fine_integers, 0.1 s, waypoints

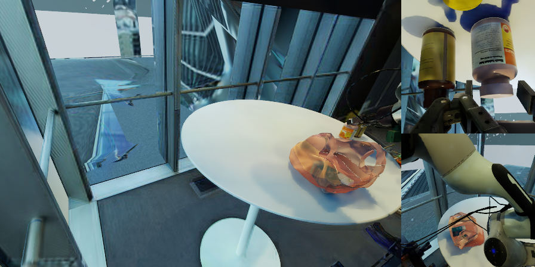R 598 -417 89, 77 -18 -61, 25 97 3, 57. Camera 226 562 449, 76 -41 -51, -44 -89 6
59804,-41674,8907,3019,22124,-1087,5747

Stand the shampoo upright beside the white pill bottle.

57065,-40356,13575,3111,22129,-1119,5716
